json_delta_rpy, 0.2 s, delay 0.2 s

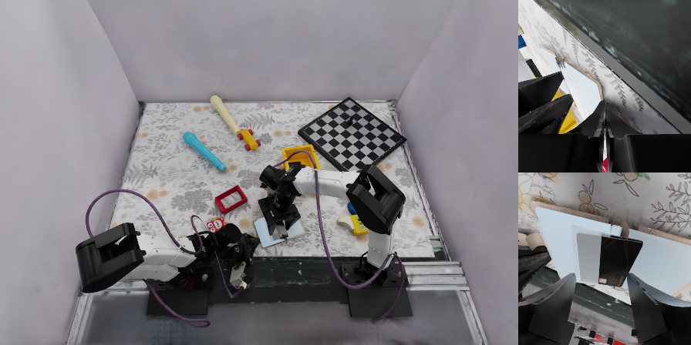R 157 -10 25, -15 24 -96, 37 -89 -28, 60. L 111 63 11, 11 -73 -67, -9 66 -74, 0. Camera -195 54 953, 53 0 -85, -1 -100 -1

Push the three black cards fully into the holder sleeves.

{}
